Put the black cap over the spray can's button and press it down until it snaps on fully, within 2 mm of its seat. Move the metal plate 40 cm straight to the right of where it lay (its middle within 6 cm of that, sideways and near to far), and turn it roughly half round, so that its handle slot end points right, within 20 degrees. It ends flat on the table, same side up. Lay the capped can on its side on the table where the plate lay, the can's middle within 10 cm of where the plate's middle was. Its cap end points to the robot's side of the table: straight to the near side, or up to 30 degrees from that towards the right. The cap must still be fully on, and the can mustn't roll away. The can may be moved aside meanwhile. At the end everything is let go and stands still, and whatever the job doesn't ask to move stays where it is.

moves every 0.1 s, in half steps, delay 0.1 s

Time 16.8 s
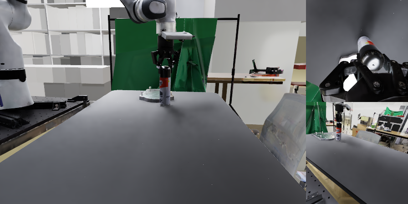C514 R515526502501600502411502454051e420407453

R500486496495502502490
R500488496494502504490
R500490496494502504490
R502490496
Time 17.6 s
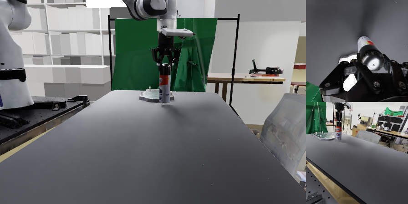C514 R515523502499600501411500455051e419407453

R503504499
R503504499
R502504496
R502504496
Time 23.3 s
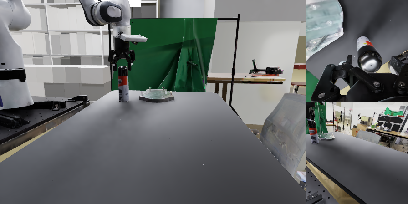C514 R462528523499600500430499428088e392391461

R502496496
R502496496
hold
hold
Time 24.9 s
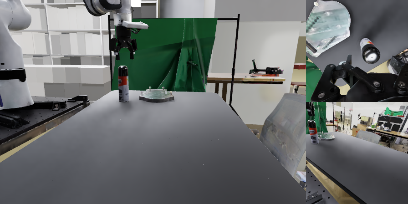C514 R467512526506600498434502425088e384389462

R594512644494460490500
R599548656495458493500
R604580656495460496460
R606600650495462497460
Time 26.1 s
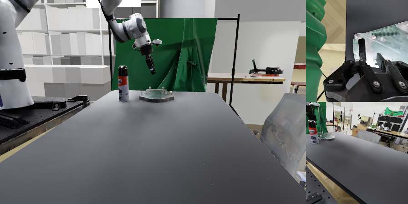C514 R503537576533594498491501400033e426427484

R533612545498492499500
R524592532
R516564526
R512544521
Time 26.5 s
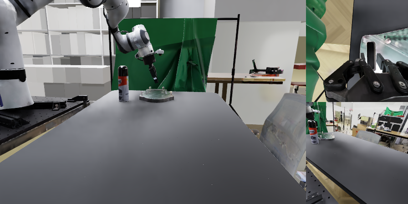C514 R507550581533594498495500400033e430439490

R506532519
R503528517
R502528514
R500528513
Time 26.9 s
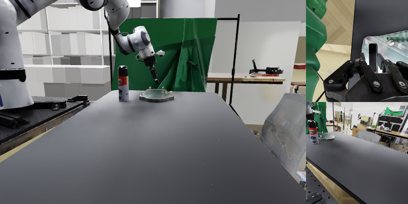C514 R508551582534594498496500400033e430441491

R500522509
R502512505
hold
R503496499
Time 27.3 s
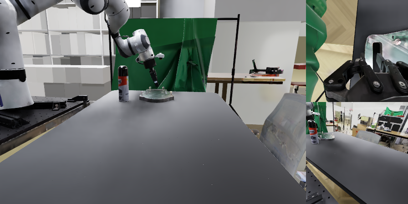C514 R508555584534594498497500400033e430444493

R499494497
R497496496
R495498497
R495498497
R495498497
R495498497
R495498497
R495498497
R490502497500496500500
R485508499500494500500
R485514499500494500500
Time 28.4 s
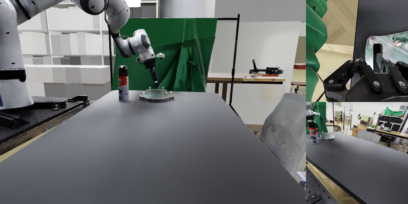C514 R508555584534594499497500400033e430445493

R488518496500494500500
R495520496
R500524496
R504526495
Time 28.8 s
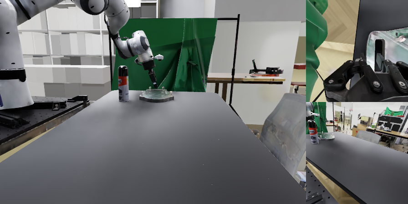C514 R506558584533594500499500400033e430445493

R505530498
R506532501
R506532501
R507524504
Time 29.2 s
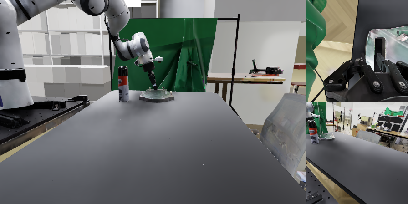C514 R506561583532595500500500400033e431446493

R509516504
R510510507
R513506506
R513506506
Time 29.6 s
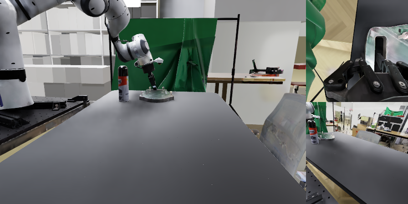C514 R505562583532595500500500400033e431447493

R510506507
R508506506
R505504504
R503502504
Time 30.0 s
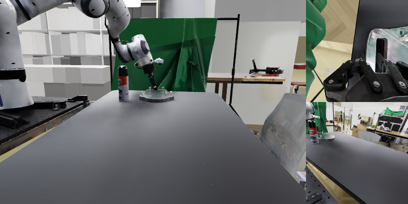C514 R506563584534594500501500400033e431448493

hold
hold
hold
hold
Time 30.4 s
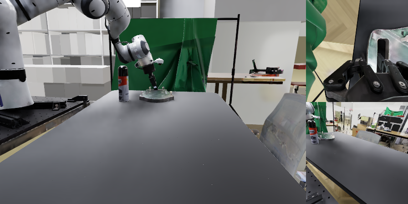C514 R507563584534594500500500400033e431448494

R499500497498500499467
R499500497498500499467
R499500497498500499471
R496498500500500500479
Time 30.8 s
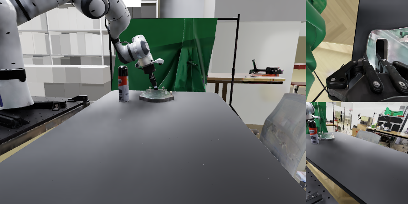C514 R507563584534594500500500400022e431448494

R496498500500500500479
R496498500500500500479
R496498500
R496498500
R496498500
R496498500
R497490501502500501490
R497482501504500500490
R504468497508504502490
R512454495513508502490
R530442484515516501490
R549430473518526500490
R572432453513536500490
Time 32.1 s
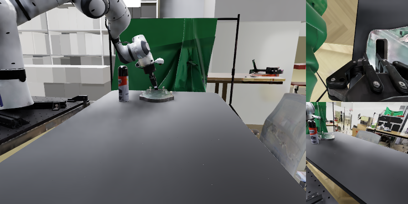C514 R508563584535594502496504400022e431448493

R588438434509546500490
R601446413506554501490
R610454398502562501490
R608460386501566503490
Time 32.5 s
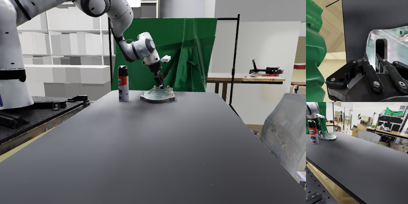C514 R519559576536593500476509403022e433448490

R607464379501570503490
R598468374501570503490
R590470372501572503490
R578470369501572503490
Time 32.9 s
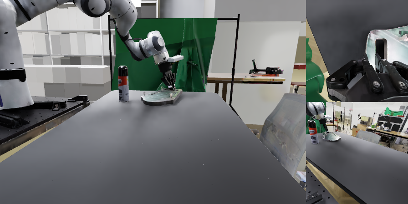C514 R533558558535593488445509417022e435449487

R567472368502572505490
R555472365502570505490
R545474364502572505490
R534474363502572505490
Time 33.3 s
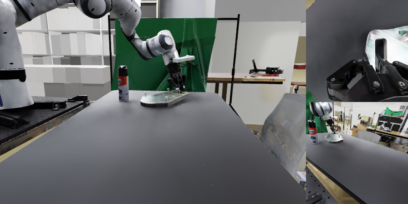C514 R542558538529593477421510440022e437451484

R525474363502572505490
R513474364505572504490
R506474365505572504490
R495472366505572504490
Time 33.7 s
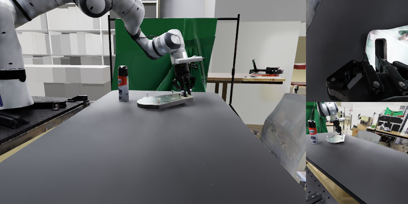C514 R547558517520593468405511470022e440452479

R486470366504572506490
R475468370504572506490
R468466371505574504490
R457464374506574505490
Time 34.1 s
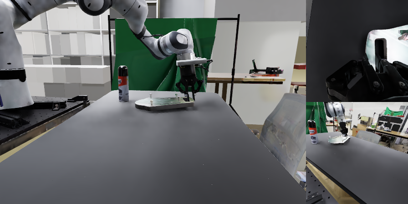C514 R547559494508593463401511508022e442451471

R448464374506574505490
R440462377506574505490
R434460381505574504490
R425458385505574504490
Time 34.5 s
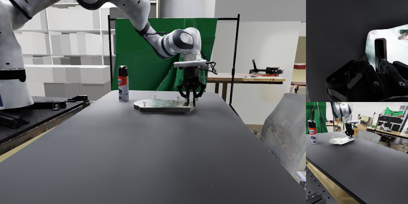C514 R543560474495593463410511541022e443447463

R421458388505574504490
R413456391505574503490
R411456391505574503490
R403454394506574501490
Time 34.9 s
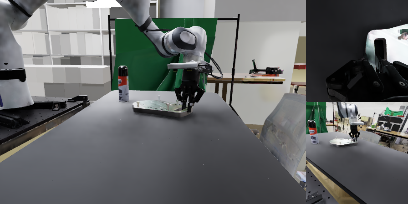C514 R534560458484593467426511567023e442441456

R401454398504574500490
R395452401505572498490
R390452406505572498490
R383452411504572495490
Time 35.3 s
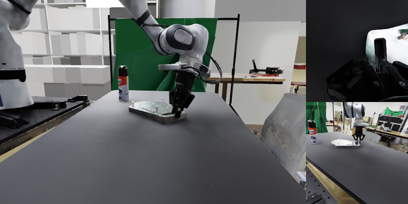C514 R519560440471593476458510590023e438432447

R377452415504572495490
R373452427504568497490
R371450436504566497490
R379452452504558497490
